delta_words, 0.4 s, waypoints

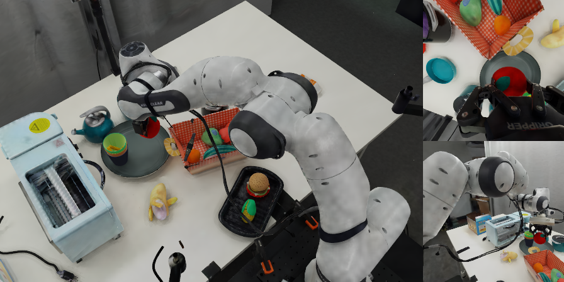R -211 1087 803, 1 100 -1, -33 -1 -94, 69. Camera 1233, 0 83 56, 100 0 0

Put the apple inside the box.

R right 25 up 15 cw 20 close 40
